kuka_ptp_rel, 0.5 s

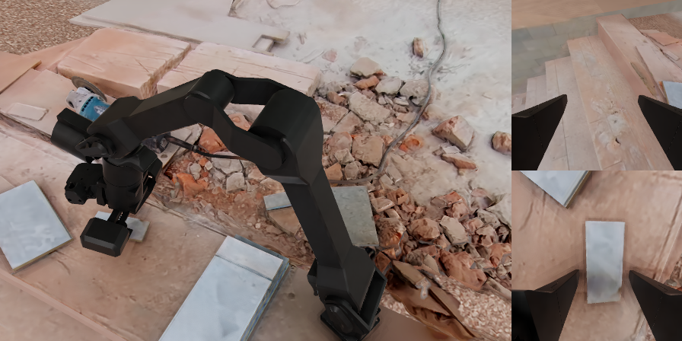R joints 21 113 76 -43 -4 -13, 364 -148 14, 14 13 -98, 57 -82 -3, 61. L joints 1 70 75 -43 -1 0, 357 311 283, 78 2 -62, 2 -100 -1, 86. Camera -123 -7 696, 48 -43 -77, -67 -74 0

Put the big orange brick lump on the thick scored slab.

R: PTP_REL {A1 -0.12, A2 -1.18, A3 1.40, A4 -2.50, A5 0.00, A6 -0.02}
R: GRIP(59.5)
